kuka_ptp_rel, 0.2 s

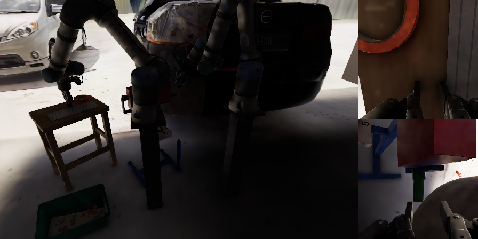R joints -34 -104 -150 14 87 -62, 368 24 637, 34 38 -86, 81 34 47, 36. L joints -31 -134 -99 -32 87 117, 456 734 515, 8 5 -100, -85 -52 -9, 26. Camera -888 276 1096, 85 -18 -49, -20 -98 0

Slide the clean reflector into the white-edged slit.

R: GRIP(35.9)
L: PTP_REL {A1 0.15, A2 0.30, A3 -0.67, A4 0.37, A5 -0.01, A6 0.15}
L: GRIP(25.8)
